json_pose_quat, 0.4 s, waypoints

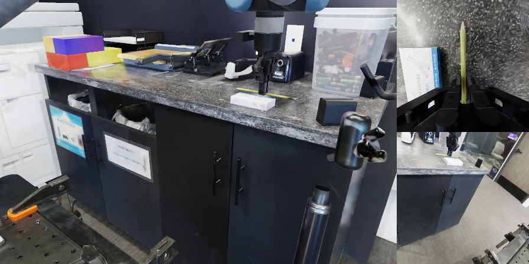R 858 15 36, 1 0 -100, 100 0 1, 7. Camera 92 -319 248, 73 55 -40, 60 -80 0
{"arm": {"position": [0.858, 0.015, 0.036], "rotation": [0.006, 0.707, 0.708, 0.004], "gripper": 0.007}}

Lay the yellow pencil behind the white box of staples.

{"arm": {"position": [0.857, 0.015, 0.027], "rotation": [0.002, 0.707, 0.707, 0.001], "gripper": 0.024}}
